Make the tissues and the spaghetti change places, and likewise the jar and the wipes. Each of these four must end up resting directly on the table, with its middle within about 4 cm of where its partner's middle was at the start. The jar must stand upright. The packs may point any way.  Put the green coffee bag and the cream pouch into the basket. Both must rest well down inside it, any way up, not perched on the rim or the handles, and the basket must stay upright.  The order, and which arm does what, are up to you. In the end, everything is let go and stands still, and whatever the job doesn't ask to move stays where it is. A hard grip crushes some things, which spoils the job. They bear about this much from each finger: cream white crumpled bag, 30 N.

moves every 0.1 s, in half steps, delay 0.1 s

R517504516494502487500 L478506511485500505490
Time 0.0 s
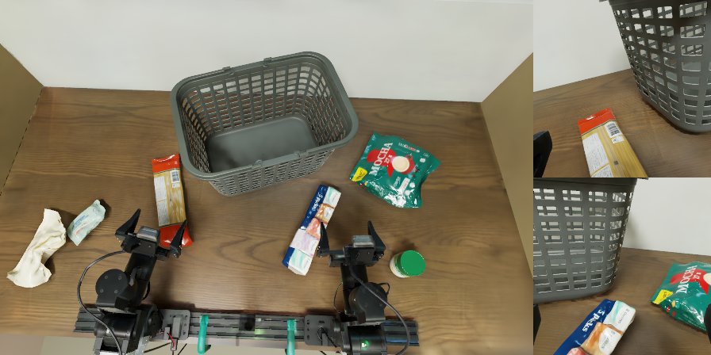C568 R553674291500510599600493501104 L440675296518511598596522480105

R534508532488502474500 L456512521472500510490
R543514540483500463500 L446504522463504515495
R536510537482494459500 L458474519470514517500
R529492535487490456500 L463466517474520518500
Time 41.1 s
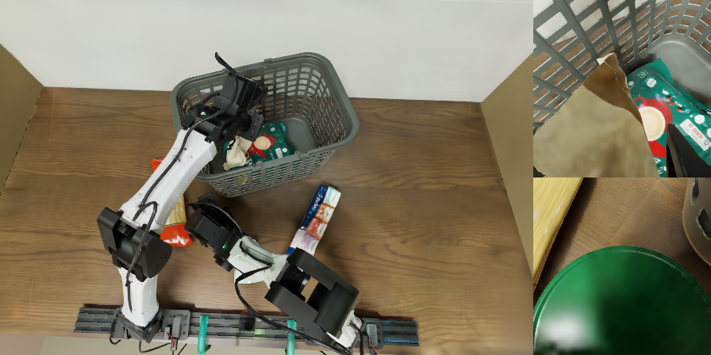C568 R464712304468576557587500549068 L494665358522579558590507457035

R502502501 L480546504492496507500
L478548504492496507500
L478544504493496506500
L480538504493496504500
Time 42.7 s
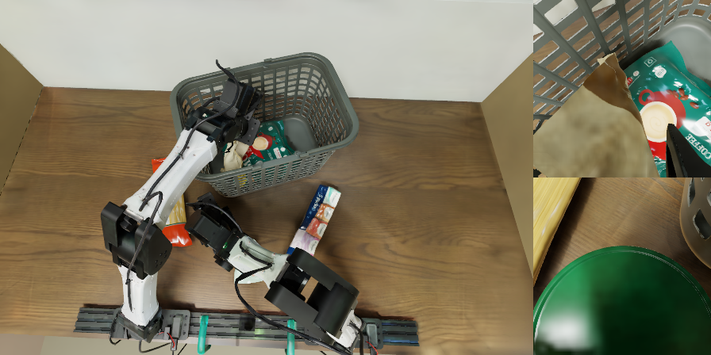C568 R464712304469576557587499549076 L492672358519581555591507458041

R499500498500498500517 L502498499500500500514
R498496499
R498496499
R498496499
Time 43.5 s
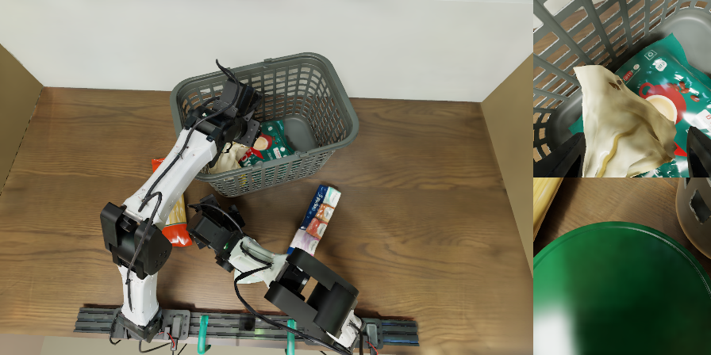C568 R467713303472578556587496549100 L491671357518582554591507459061

R510416457502500508500 L467382460505518496500
R514406450503500510496 L456372450505526494500
R514402450505502511500 L450366452509528489500
R511428468505504511500 L467390464511524488500
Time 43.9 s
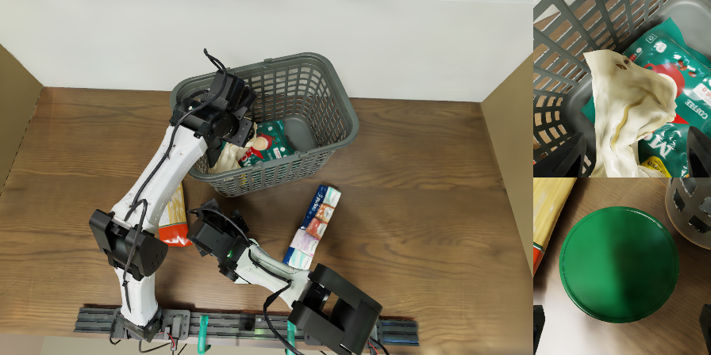C568 R470704296471578555586496550098 L485664351518586547588507453061

R516446470498508509500 L473408458507526490500
R526458467488512503500 L470420446504530491500
R527464465483516505500 L459416437503532489500
R515458473481520512500 L454404434507534488500
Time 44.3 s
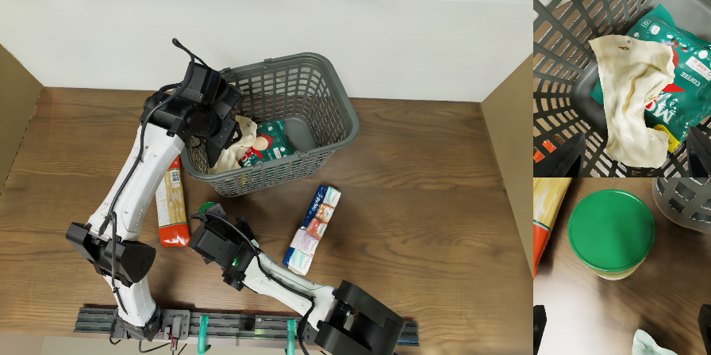C568 R476699290477583551588495547097 L477657344525588540582503442061

R505456480479522514500 L454408428509536487500
R498454480478522517500 L458418427508536485500
R497452482478524517500 L457432425508536485539
R501454481478524517500 L456450421506538486539
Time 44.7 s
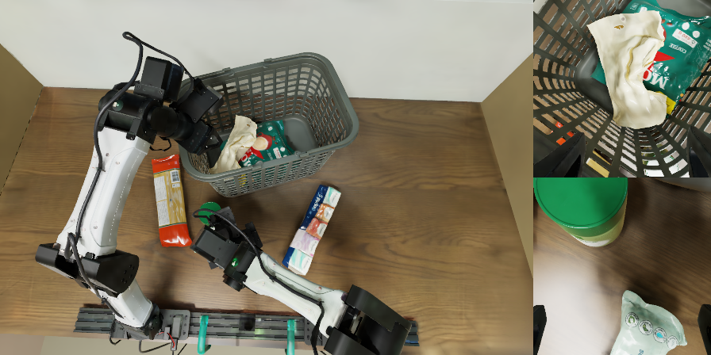C568 R481699285485589543592496539097 L468649336533587536575500433072

R501454483478526517500 L457472419507538488518
R504456484477528515500 L459486418507540488500
R504456486479528514500 L464502419507538488500
R502460485479528514500 L467510422509538487500
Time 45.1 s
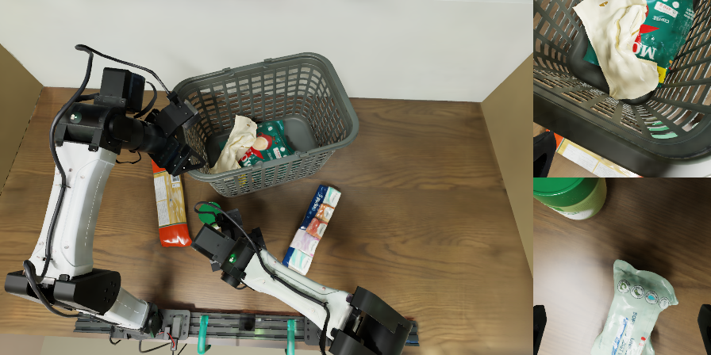C568 R486697280493595531596498527097 L457649324542586529563495422100

R506464484480528510500 L477524428511538486500
R506466484479530508500 L483530436514538485500
R506468486479530508500 L496538443514536485500
R506472486479530506500 L501544446516532485500
